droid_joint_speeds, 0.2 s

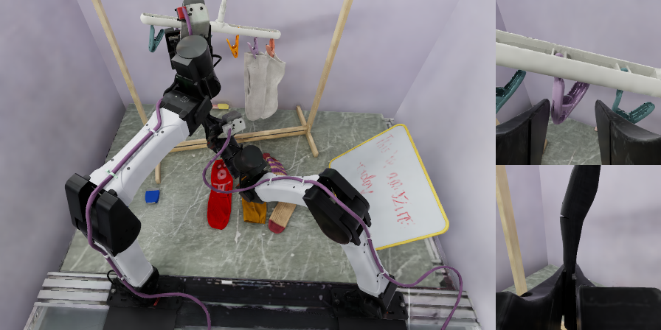R joints 53 129 86 70 15 -7, 419 169 279, 72 53 44, 59 -80 -1, 6. L joints -27 98 100 11 -50 11, 489 214 455, 90 41 14, 41 -91 -1, 47. Camera -126 46 831, 57 0 -82, 4 -100 3

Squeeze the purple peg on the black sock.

[0.26, -0.20, -0.41, 0.04, 0.28, 0.16, 1.00, 0.00, 0.01, 0.00, 0.00, 0.00, 0.00, 0.46]
